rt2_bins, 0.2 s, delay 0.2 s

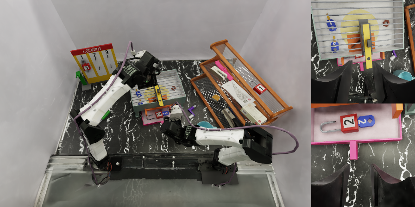R 195 -55 87, 79 20 -58, 18 -98 -10, 37. L 319 49 305, 67 -8 -74, 13 -97 22, 36. Camera -192 2 962, 51 2 -86, 1 -100 -2

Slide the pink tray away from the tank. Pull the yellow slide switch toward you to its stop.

0 128 133 113 119 126 131 155 130 118 116 136 132 129 154
